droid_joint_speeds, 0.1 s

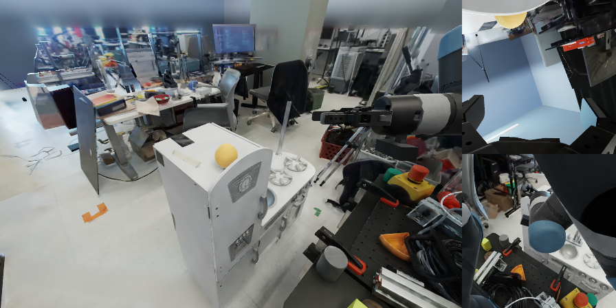R joints -227 -85 139 -17 11 -16, 445 74 625, 82 55 -11, -49 80 34, 85. Camera 311 462 783, 59 -57 -57, -70 -72 0

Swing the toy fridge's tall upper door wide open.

[-0.01, 0.04, -0.03, 0.08, -0.02, -0.08, 0.00]
